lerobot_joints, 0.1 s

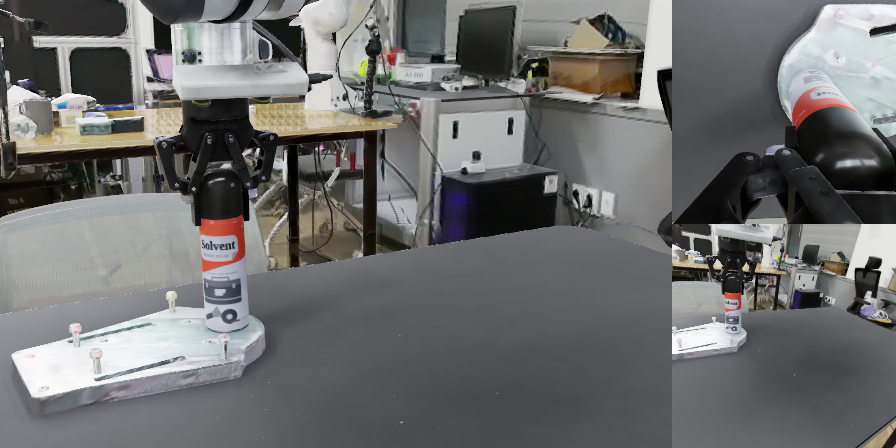R joints 10 34 7 -95 -5 130 18, 662 184 162, 2 -1 -100, 0 100 -1, 52. Camera -153 378 375, 89 -37 -26, -38 -92 0
{"j1.pos": 9.9, "j2.pos": 33.5, "j3.pos": 6.9, "j4.pos": -95.0, "j5.pos": -5.3, "j6.pos": 129.6, "j7.pos": 18.0, "grip.pos": 60}

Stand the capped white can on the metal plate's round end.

{"j1.pos": 9.6, "j2.pos": 33.8, "j3.pos": 7.1, "j4.pos": -95.2, "j5.pos": -5.0, "j6.pos": 129.3, "j7.pos": 17.7, "grip.pos": 100}
